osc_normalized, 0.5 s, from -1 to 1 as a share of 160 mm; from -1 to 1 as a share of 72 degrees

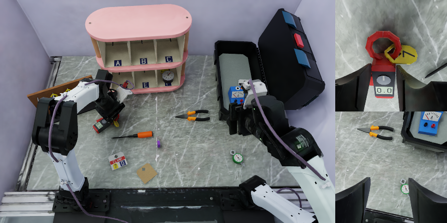R 202 -231 283, 80 16 -58, 20 -98 0, 54. L 347 239 35, 16 -16 -97, -75 -66 -2, 34. Camera -185 13 961, 52 -3 -85, -2 -100 2

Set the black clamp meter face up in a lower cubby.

[0.000, 0.000, 0.000, 0.000, 0.000, 0.000, -0.25, 0.000, 0.001, 0.002, -0.004, 0.001, -0.001, -0.19]
